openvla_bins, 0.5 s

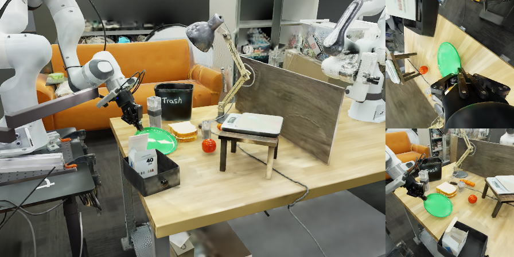R -221 -1 1354, 46 89 2, -67 34 66, 4. Camera 576, 0 -93 -38

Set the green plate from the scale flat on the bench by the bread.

127 141 134 128 127 128 0
